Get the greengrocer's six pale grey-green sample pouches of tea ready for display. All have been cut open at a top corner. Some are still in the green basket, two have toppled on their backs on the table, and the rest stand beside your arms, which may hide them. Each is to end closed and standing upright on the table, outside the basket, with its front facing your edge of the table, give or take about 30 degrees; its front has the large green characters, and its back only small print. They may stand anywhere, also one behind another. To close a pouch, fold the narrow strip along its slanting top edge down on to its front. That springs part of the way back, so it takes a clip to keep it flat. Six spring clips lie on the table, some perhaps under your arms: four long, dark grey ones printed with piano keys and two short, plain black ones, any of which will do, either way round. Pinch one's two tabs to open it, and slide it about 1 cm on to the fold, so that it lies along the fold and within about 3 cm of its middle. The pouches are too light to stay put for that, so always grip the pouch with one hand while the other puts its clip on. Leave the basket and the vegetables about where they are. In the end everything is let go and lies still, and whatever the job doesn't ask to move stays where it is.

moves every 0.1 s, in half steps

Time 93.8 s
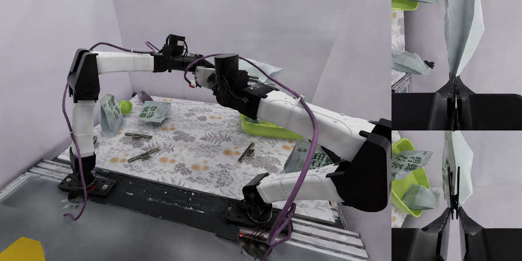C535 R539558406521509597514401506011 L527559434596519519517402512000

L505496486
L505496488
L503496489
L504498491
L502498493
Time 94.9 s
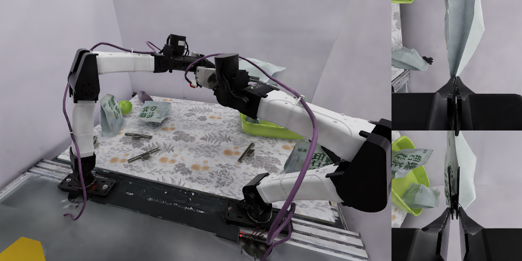C535 R540558406522509597514401506011 L528558431597517515515402511000

L498504509
L500504506
L499502504
L499502504
L499502504
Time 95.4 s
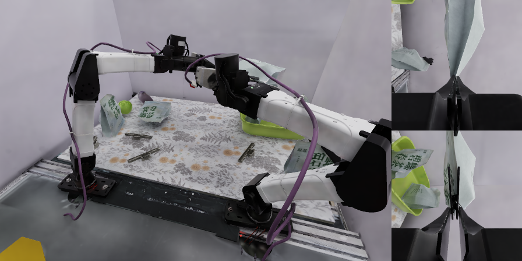C535 R540558406522509597514401506011 L528558431597517515516402511000

hold
hold
hold
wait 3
R498500501502500501508
hold
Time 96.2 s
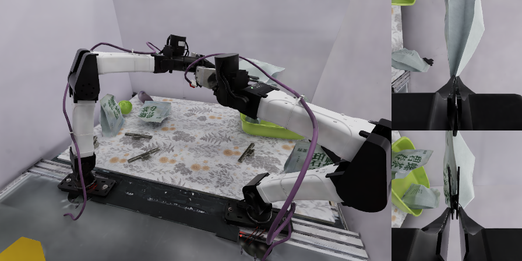C535 R540558406521509597515401506011 L528558431597517516516402511000

R500500500500500500514
hold
R500504500
R500504500499500498492
R500504500499500498493
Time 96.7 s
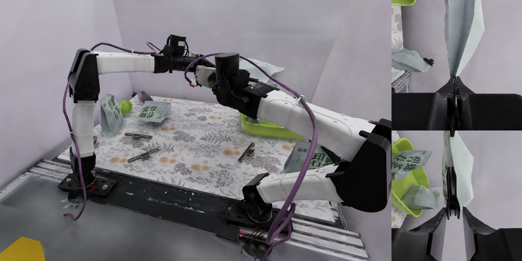C535 R540557407521508597515401505020 L528558431597517516516402511000

R500504500500500500495
R500504500
R500504500
R500504500500500500505
R500504500498500501505
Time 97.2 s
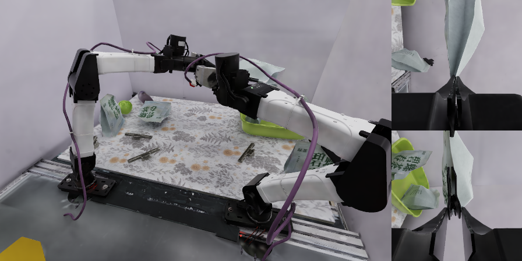C535 R540557407521508597515401505020 L528558431597517516516402511000

R502506499498500499529
R502506499498502499526
R504508491498504499519
R506508484497506497500
R509510471495508497500
